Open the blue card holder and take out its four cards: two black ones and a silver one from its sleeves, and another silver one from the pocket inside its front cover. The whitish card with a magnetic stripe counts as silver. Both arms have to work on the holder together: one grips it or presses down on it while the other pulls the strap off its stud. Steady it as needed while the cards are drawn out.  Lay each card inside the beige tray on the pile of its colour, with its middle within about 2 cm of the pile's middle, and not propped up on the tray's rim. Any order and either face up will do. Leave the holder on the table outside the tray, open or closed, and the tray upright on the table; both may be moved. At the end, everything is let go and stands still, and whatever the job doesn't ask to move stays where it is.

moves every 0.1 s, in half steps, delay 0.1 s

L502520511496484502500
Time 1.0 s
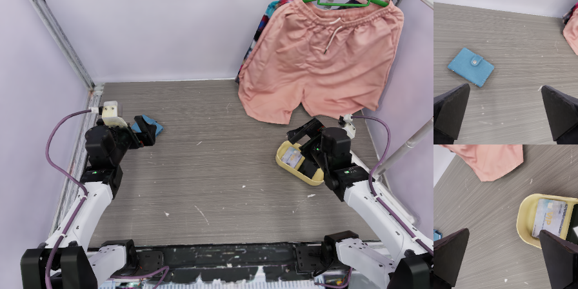C560 R566687362496552585572560466090 L438676368517527595596475490091

L503540522492470504500
L502558531488456506500
L496562536490448507500
L482552541494438508500
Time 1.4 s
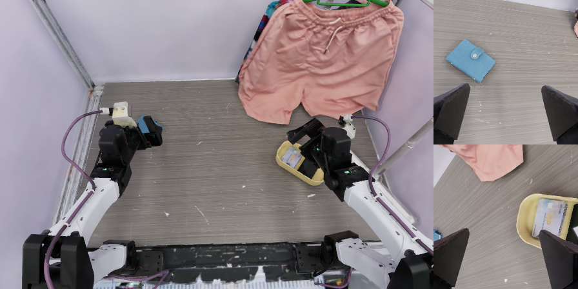C560 R566687362496552585572560466090 L441684370508534594598478500091

L476542542498436509500
L476532547501434508500
L478518553507434508500
L482506559510432507500
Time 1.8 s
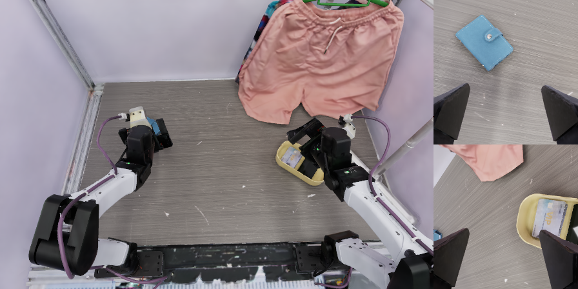C560 R566687362496552585572560466090 L441699373483544588596488525091

L484510555510434507500
L485516548507434508500
L483528540501434508500
L485532531498438509500
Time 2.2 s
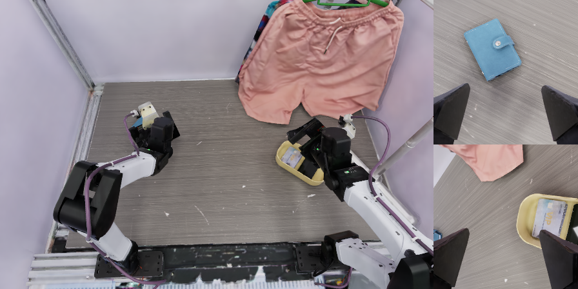C560 R566687362496552585572560466090 L442704381458543580586492550091

L485530524498444509500
L483526513498450509500
L483512503500462507500
L484508501500468507500
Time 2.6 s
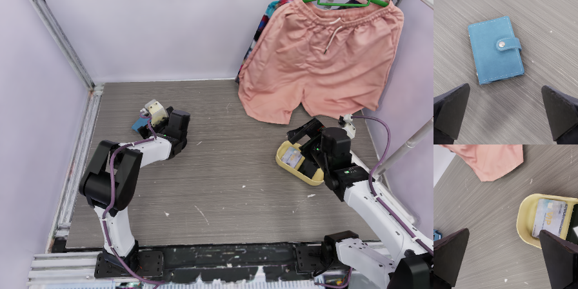C560 R566687362496552585572560466090 L442711386442544568575496567091

L487506501498474509500
L491506506498476509500
L495508504498478509500
L494506501498478509500
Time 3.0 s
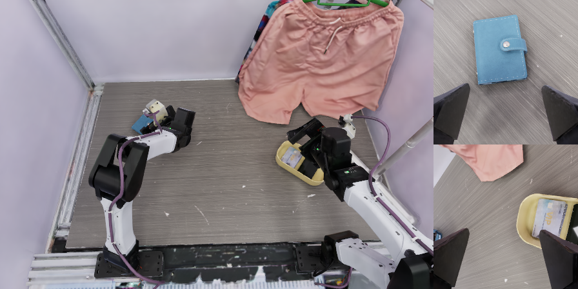C560 R566687362496552585572560466090 L442714388433544560566498575091

L493504502498478509500
L493502502498480509500
L491498498498484509500
L490494493500488510500
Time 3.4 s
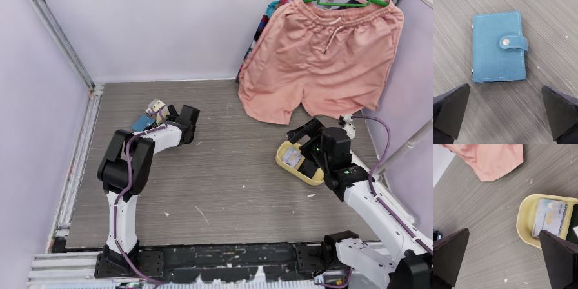C560 R566687362496552585572560466090 L442717389429545554560499580091

L490490493500492510500
L492486497501494508500
L496486499501496508500
L494486501503496510500
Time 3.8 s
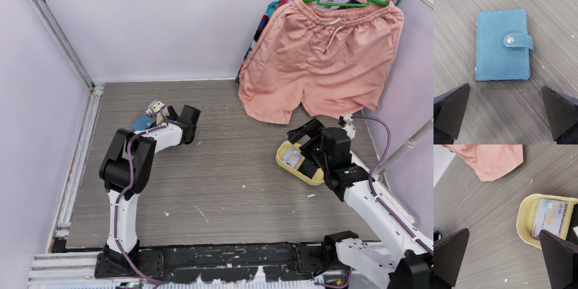C560 R566687362496552585572560466090 L441717388427545552558500581091

L496488502501496508500
L497492500501496506500
L497496500
hold
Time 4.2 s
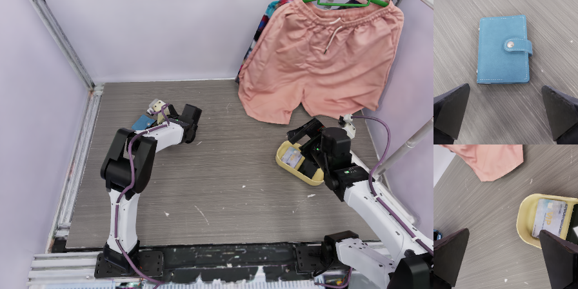C560 R566687362496552585572560466090 L441715388425542551557501582091

hold
hold
hold
hold
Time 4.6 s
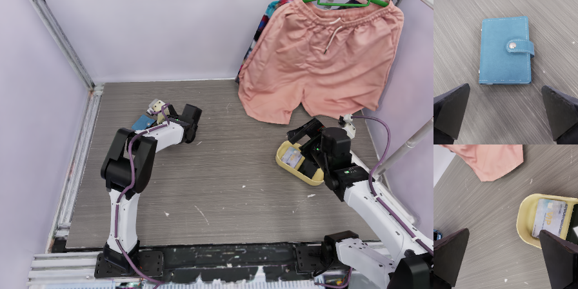C560 R566687362496552585572560466090 L441715388424542550556502583091

L491510506
L483518513
L477524515
L477526515
L476522509498500499500
L479524505
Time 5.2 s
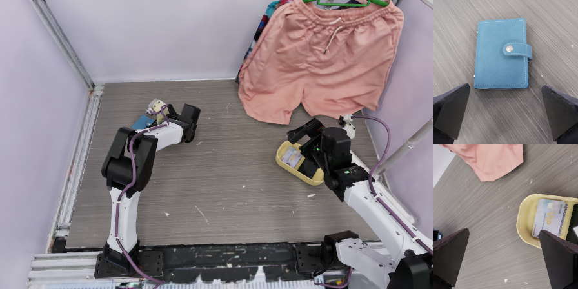C560 R566687362496552585572560466090 L439717390424541551556500583091

L483526503
L486526499
L483530500494502501500
L481530499493502500500
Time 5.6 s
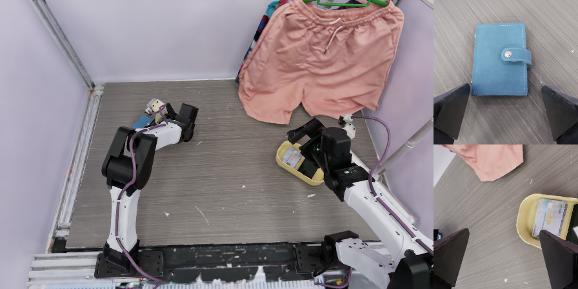C560 R566687362496552585572560466090 L438718392424540551555500583091

L483528500494502498500
L485524497494502498500
L488520496
L492518494494502498500
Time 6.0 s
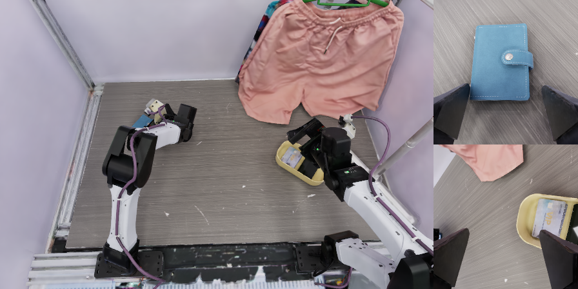C560 R566687362496552585572560466090 L437719393423540550555500584091

L493518492494502498500
L492520491494502498500
L492518491494502498500
L493516492494502498500
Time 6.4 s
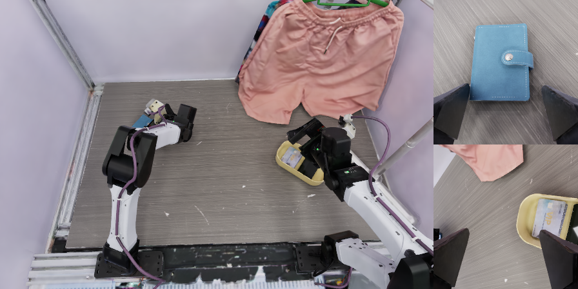C560 R566687362496552585572560466090 L436720392423540550555500584091

L497512498
L502506501
L504504501
L503504500
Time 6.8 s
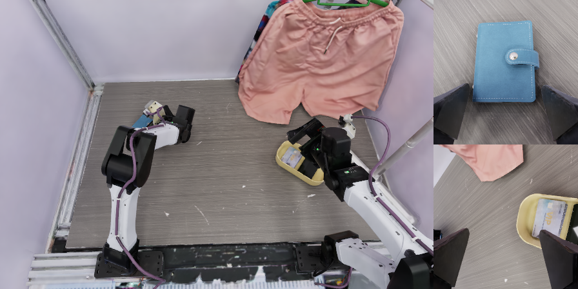C560 R566687362496552585572560466090 L436721392424542550555502583091

hold
hold
hold
L500498500500500500471
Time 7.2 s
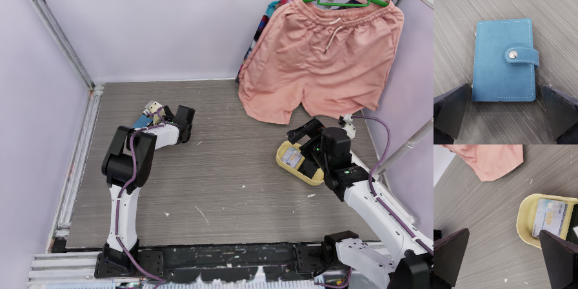C560 R566687362496552585572560466090 L436722392424542550556502583091

L500498500500500500471
L500498500500500500479
L500498500500500500488
L500498500500500500488
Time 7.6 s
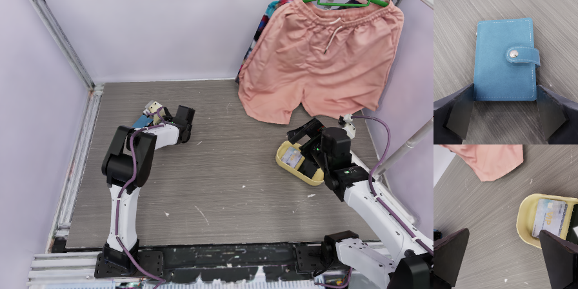C560 R566687362496552585572560466090 L436722392424542550556502583075

L500498500500500500488
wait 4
R488502499496486492460 L500490500
R478504496493474485460 L500480500
R471506496491464479460 L523476482500514500490
R467500498492458477476 L546474461500526500490
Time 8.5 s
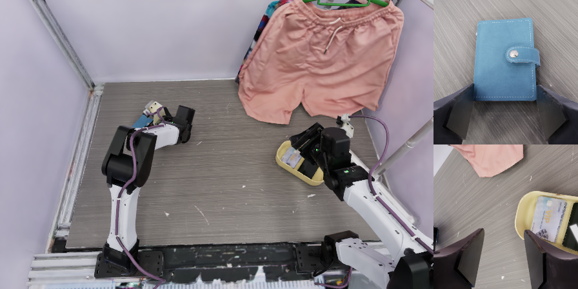C560 R565688361495553584574559468052 L436722392424542550556502583075

R469490502495462479481 L553472455500530500490
R466490500495462479491 L570470452501536498490
R464492498494460478500 L581468460505540496490
R467494498494464481500 L572466469508536496490
